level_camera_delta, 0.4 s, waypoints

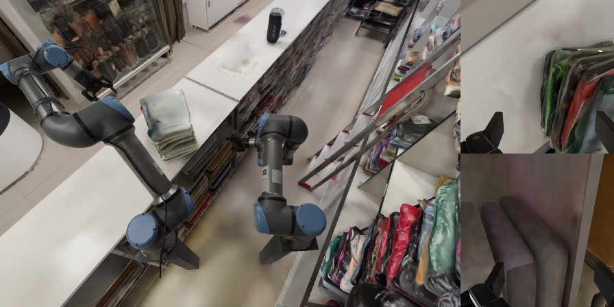R -15 1244 867, -87 41 26, 35 91 -23, 88. L -621 782 830, 50 86 -8, 80 -42 43, 88. Camera 1326, 0 85 53, 100 0 0

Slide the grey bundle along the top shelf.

R372512583499496502500 L500500500500500500500
